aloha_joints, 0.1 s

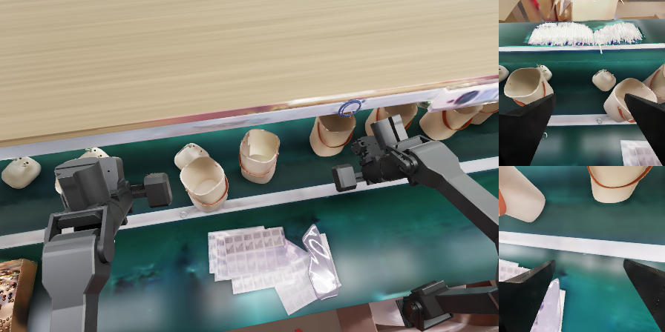R joints 10 88 70 -52 -10 7, 335 -220 135, 32 22 -92, 12 -97 -20, 86. L joints 0 69 73 -45 0 1, 348 307 277, 76 -1 -65, -2 -100 -1, 86. Camera 55 101 822, 46 -8 -88, -17 -99 0
[-0.001, 1.211, 1.281, -0.784, 0.008, 0.014, 1.00, 0.179, 1.532, 1.230, -0.905, -0.168, 0.120, 1.00]

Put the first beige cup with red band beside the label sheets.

[-0.001, 1.211, 1.281, -0.784, 0.008, 0.014, 1.00, 0.140, 1.597, 1.268, -0.908, -0.240, 0.134, 1.00]
